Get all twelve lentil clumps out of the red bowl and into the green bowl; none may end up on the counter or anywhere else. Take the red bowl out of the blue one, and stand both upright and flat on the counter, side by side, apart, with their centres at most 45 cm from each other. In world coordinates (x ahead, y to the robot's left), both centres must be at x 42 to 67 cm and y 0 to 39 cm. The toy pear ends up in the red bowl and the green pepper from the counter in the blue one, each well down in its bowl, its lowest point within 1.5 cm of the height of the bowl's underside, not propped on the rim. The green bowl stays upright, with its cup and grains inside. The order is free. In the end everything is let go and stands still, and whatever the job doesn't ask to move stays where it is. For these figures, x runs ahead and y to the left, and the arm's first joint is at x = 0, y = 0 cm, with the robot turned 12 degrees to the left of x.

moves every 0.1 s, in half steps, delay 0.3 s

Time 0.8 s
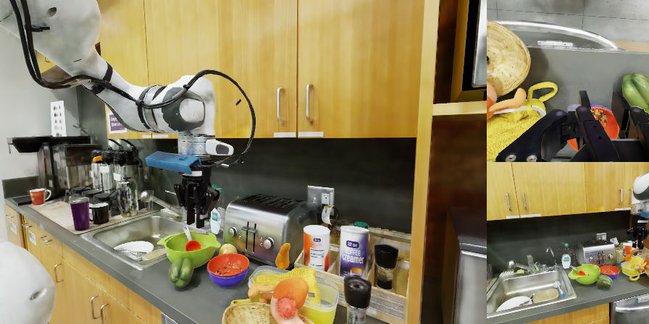C506 R470558404494600504419493558029e419457300

R542554549506524505500
R547562556508526507500
R540550545505522504500
R542554547503522505500
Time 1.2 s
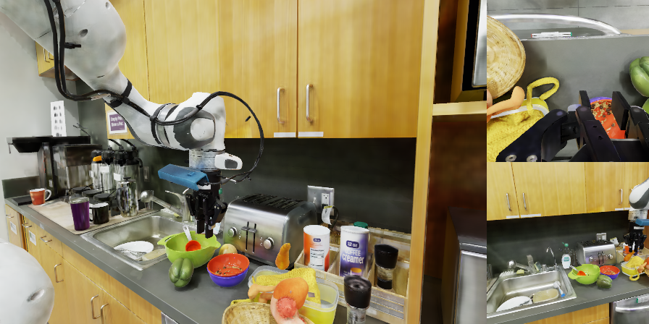C506 R475567410493599507425490565029e424456309

R543558551505524507500
R548564557506526505500
R540552545505520504500
R542558547505520504500
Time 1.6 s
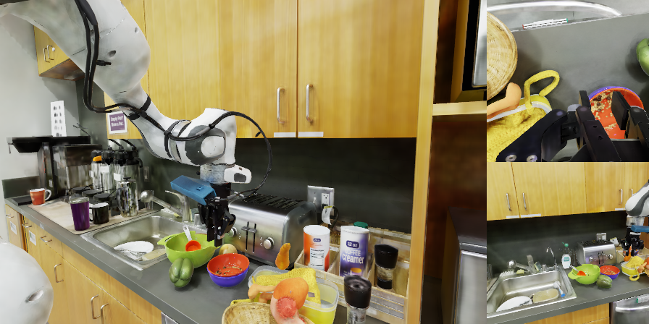C506 R480575415492599510432487572029e430457318

R539556547505522504500
R539554547506522505500
R537552543505520504500
R529538533503516503500
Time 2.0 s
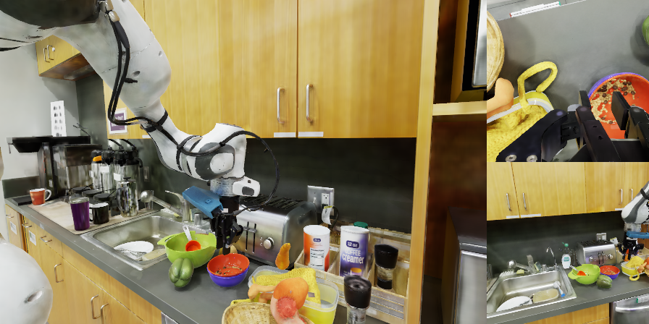C506 R485584421491599513439484578029e435459327

R526532528503514503500
R520526525503512503500
R519522521503510503500
R517520520503510503500
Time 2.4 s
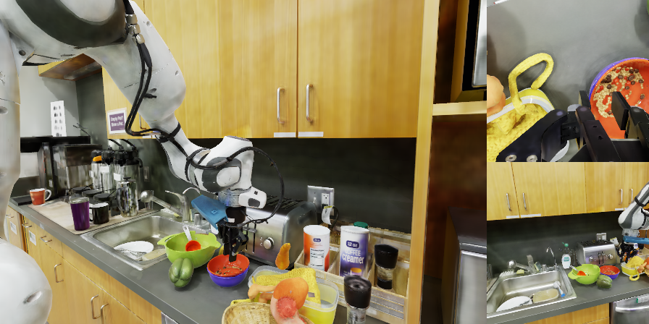C506 R489591425491598515445483582029e439461335

R516518519503508503500
R515518516503508503500
R515516516502508501500
R515516516503508500500
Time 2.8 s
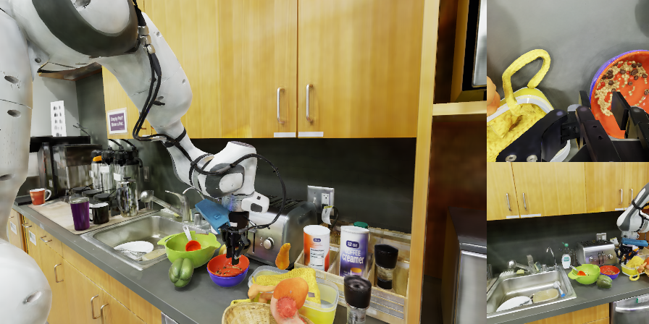C506 R490594428490598516448481583029e441463338

R512512513503506500500
R509508511503506500500
R506504508
R506500508
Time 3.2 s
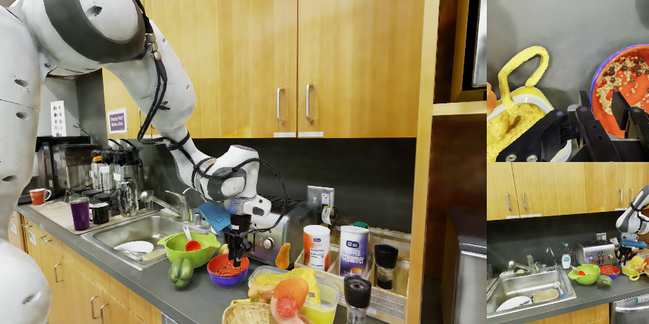C506 R492596429490598516449481584029e442464340

R505498507
R505498507
R503500505
R502502504
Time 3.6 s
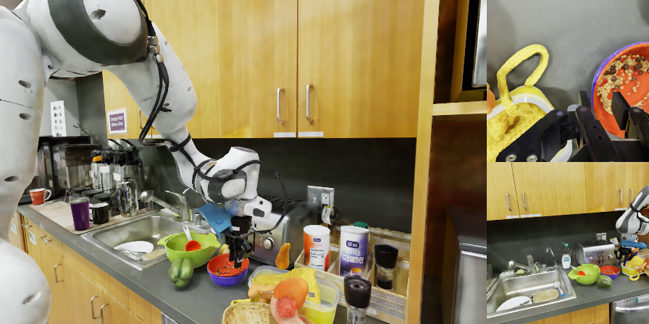C506 R492597429490598516450481584029e443464341

hold
hold
hold
hold
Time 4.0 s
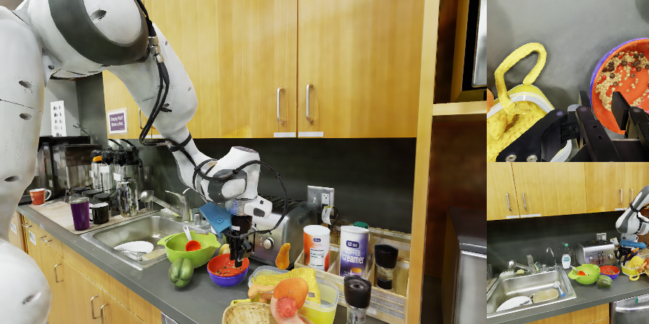C506 R492597430491598517451480585029e443464341

hold
R502516507502502501500
R505532512
R508540515500504503500
R507544514
R507538514
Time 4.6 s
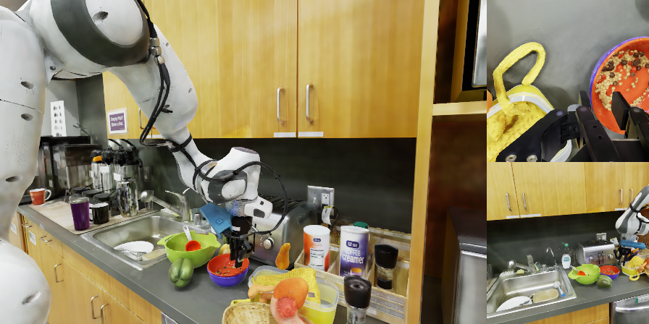C506 R493598431490598518452480586029e444465342

R505532512
R504524511
R502520510
R502516507
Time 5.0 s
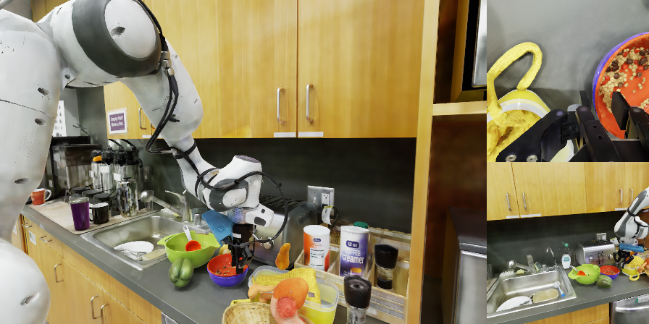C506 R493604432490598518455480587029e446467346

R500516506501498498500
R502516504
R500512503
R500508500
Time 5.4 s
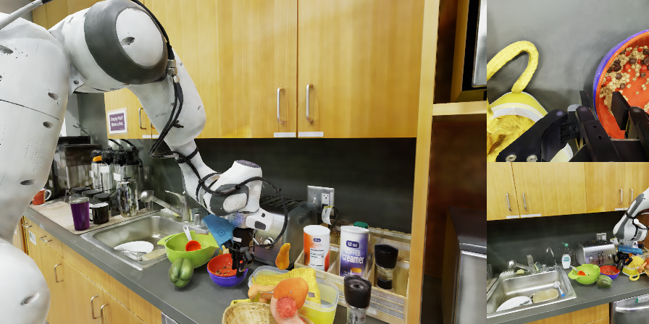C506 R493607433490598518455480587029e447469348

hold
hold
hold
hold
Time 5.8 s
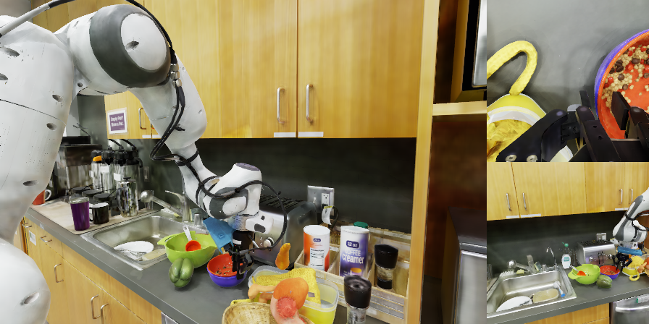C506 R493608434490598518456480587029e448470349

R500500500502496501472
R500500500502496501472
R500500500500498500476
R500500500500498500485
R500500500500500500494
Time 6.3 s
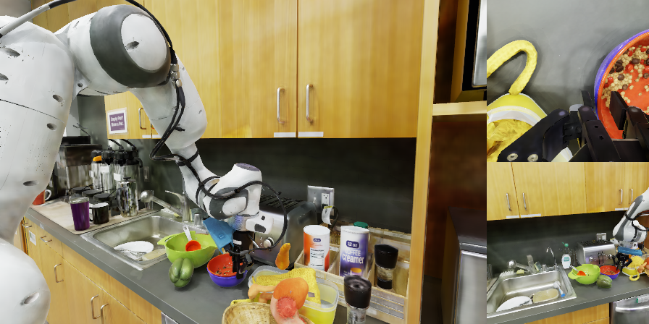C506 R493608434490598518454479587016e448470349

hold
hold
hold
hold
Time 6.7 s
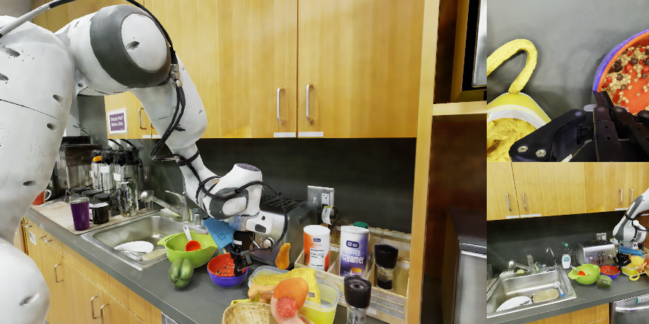C506 R494608434490598519454479586002e448470349

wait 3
R507500498
R514500496
R525500493
R532500491
R533494492
R531488492
R518468494
R508450497497500503499
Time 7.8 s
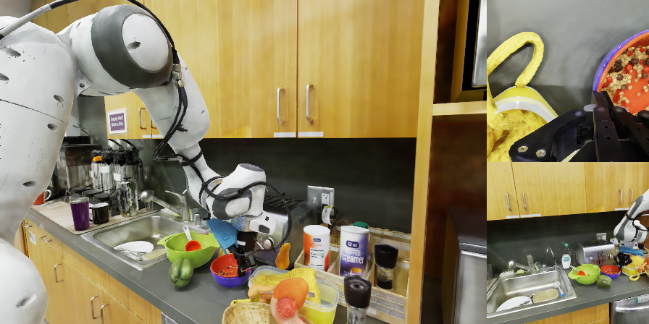C506 R498608433491598519455479587002e449470349

R500430494
R497414492
R495428485
R493450483494502500499
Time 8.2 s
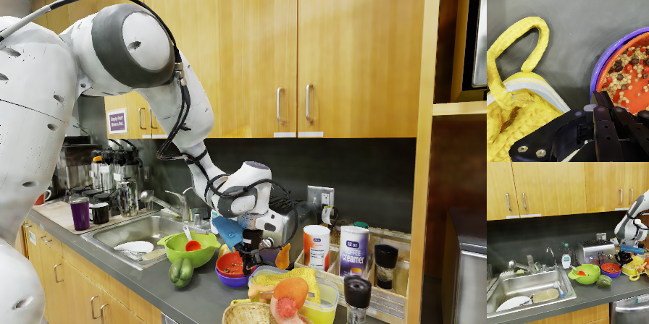C506 R501605434490597520455478586002e449469348

R490472481494502500499
R490488481492502501499
R489492480492502501499
R490492481492502501499
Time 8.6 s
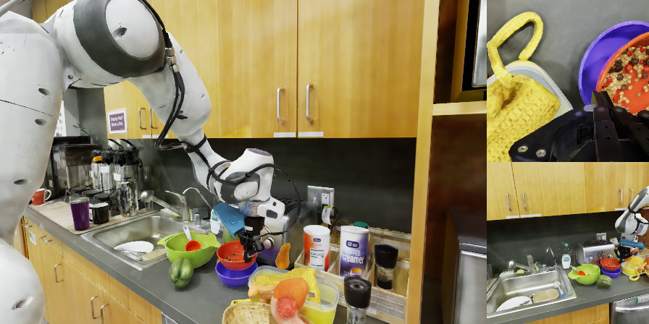C506 R501597434490597521455477586002e447467345

R492490485
R494490489
R495492493
R497496495
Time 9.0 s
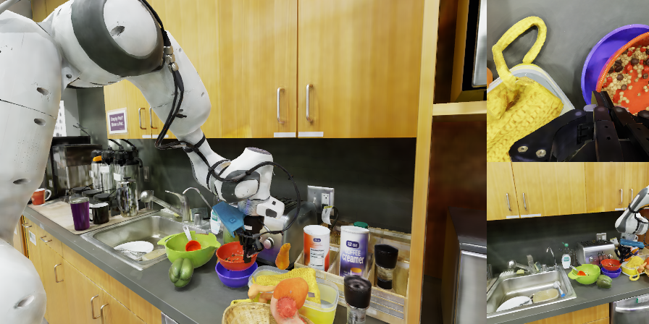C506 R501597433490598518455479587002e447467344

R498500496
hold
hold
hold
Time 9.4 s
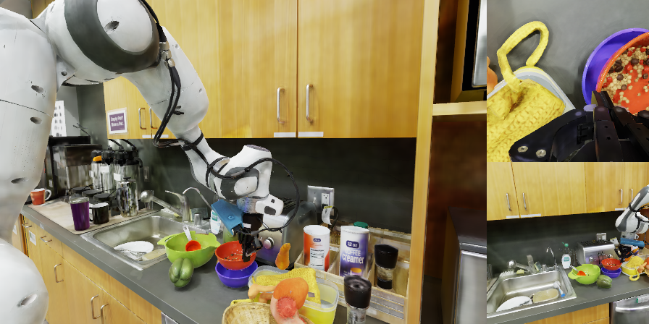C506 R500596432490598518456480587002e446466343

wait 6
R498482509499492492499
R494464513497486485499
R486440522493478475499
R479420530491474468499
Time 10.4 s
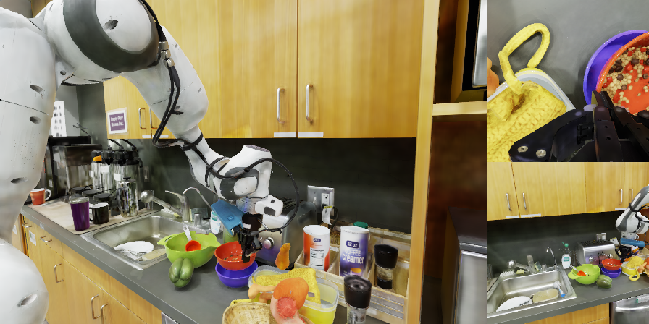C506 R500596431490598517455481587002e445466343

R473414535486472464499
R469414536483470464499
R466422539479472463499
R468430543477472462499
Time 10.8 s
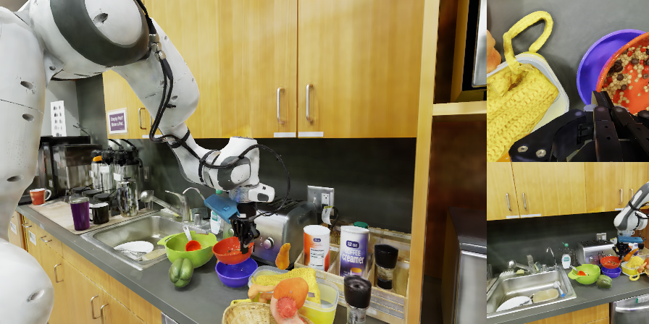C506 R498587435504599512441493580002e441464341

R467438548476474463499
R464444554473476464499
R463448558472478462499
R462454562472478462499
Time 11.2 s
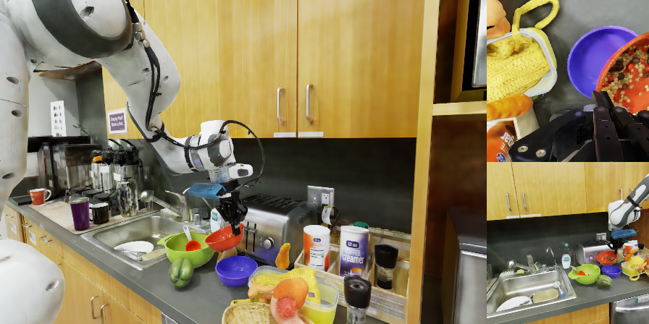C506 R492576441523597503429514569002e436462339

R461466567469480463499
R460474568467482461499
R461482569467484461499
R460486571466486460499
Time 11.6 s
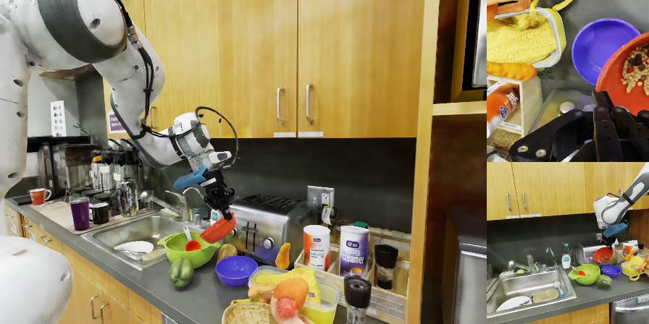C506 R485566447542591494427538557002e433463343

R460494568466486460499
R459502565466488460499
R459514560467490458499
R457522553466492457499
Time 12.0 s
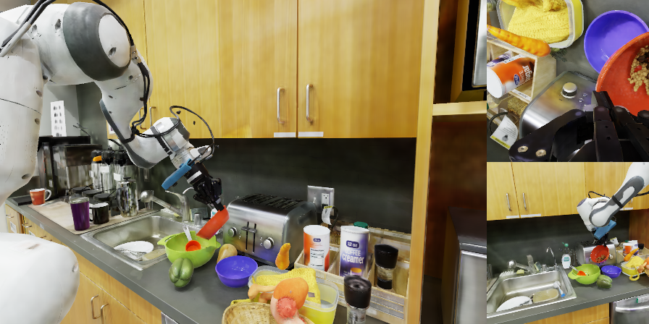C506 R479561454561578485433561542002e429467352

R453520549467494456499
R449514546467496456499
R449508543471498457499
R450506539474500459499
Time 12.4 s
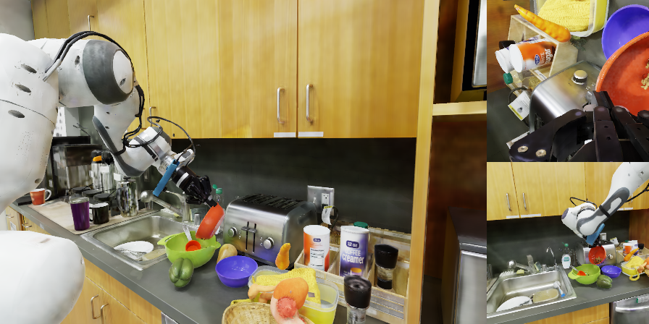C506 R473561460578559478447580527002e423475364

R453506536479502460499
R454508532480502462499
R454512529483504462499
R455514525485504463499
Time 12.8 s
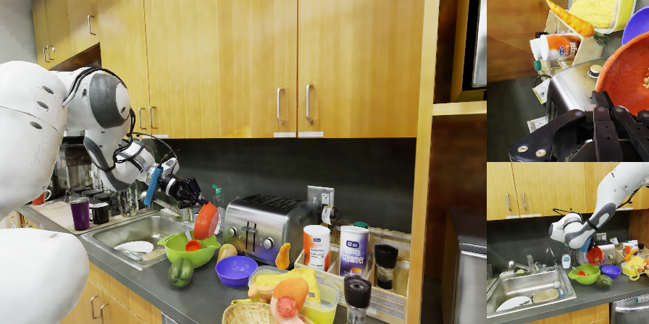C506 R465560464589537474466593515002e415486373

R466518521488504471499
R469520518490504475499
R473518516490504478499
R477518514490504481499
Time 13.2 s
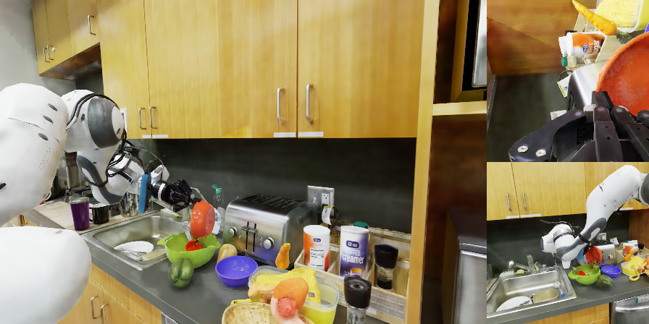C506 R459559466594518472484598509002e408495379

R475518513492502482499
R481520510492502488499
R482520508491502489499
R482520508491504489499
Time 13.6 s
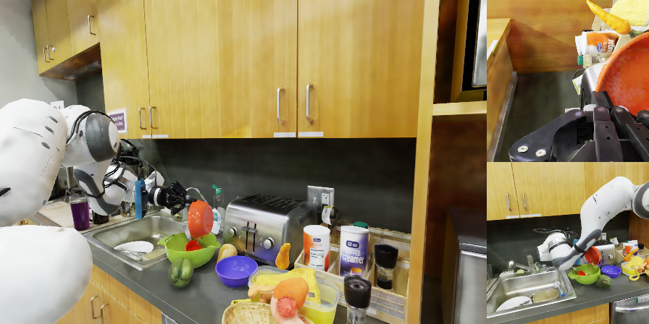C506 R455559468596507471495600508002e404503383

R481520507491504487499
R483522507491502489499
R486522507490502494499
R490520505490502496499
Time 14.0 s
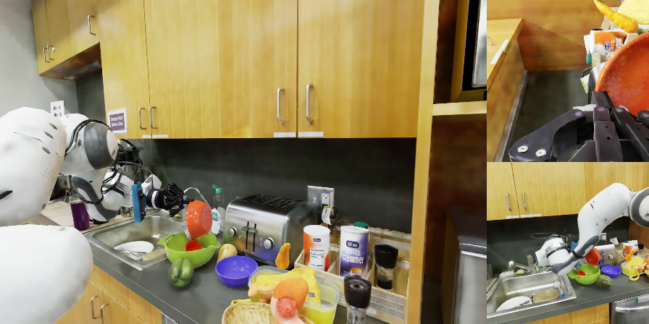C506 R453559468596500471502600507002e402507384

R495518503492504501499
R497516503490504502499
R499516502490502502499
R499518502493502502499
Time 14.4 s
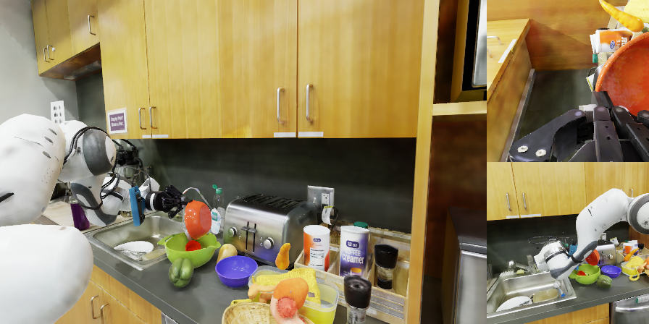C506 R452560469596497471506600507002e400511385

R498516499
R498510499
R500504497
hold
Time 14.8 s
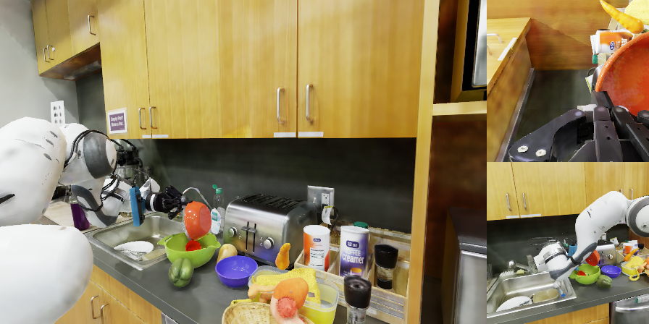C506 R452561469596496471505600503002e400513386

hold
hold
hold
hold
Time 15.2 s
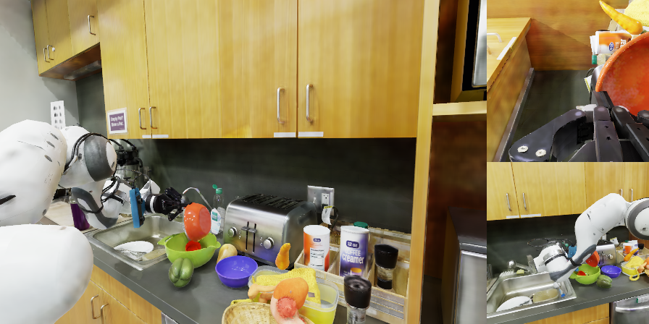C506 R452562469595496470505600503002e400514386

hold
hold
hold
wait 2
R506484487505502507499
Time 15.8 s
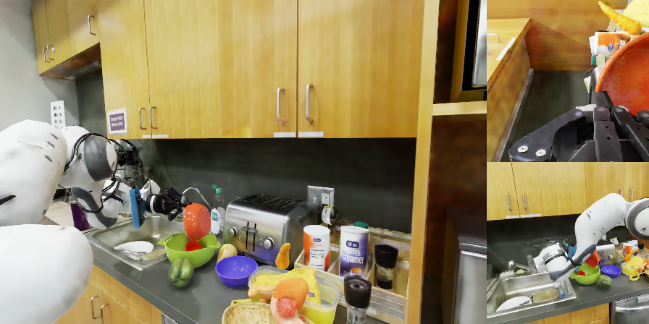C506 R452562469595496470505600503002e400513386

R509468474511506512499
R519464453520510523499
R524466436528512529499
R529482427532512536499
R528500424535510539499
R528512421537510540499
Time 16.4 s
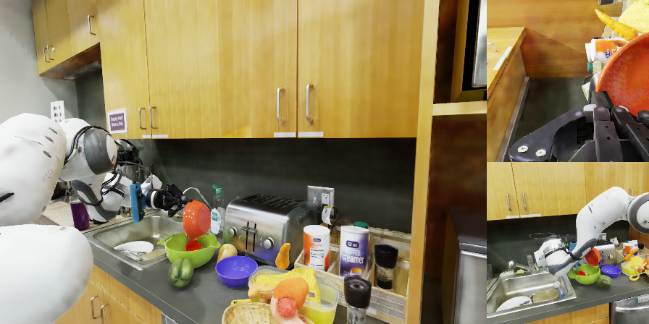C506 R453557465593505464498600509002e403506383

R528520419535510539499
R527524417535510539499
R525524419537510537499
R524528417538510538499
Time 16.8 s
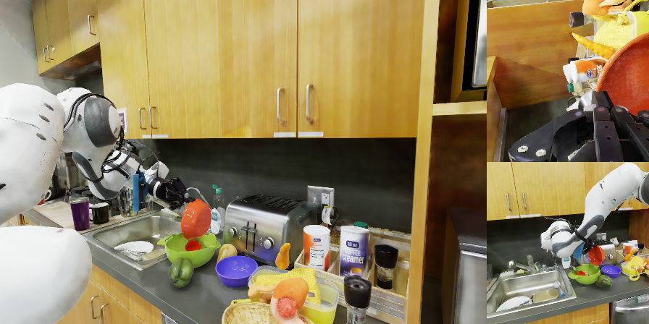C506 R458557455586530459480594526002e410490376

R524528417538512538499
R522532416538512538499
R521534418538512538499
R520540419538512538499
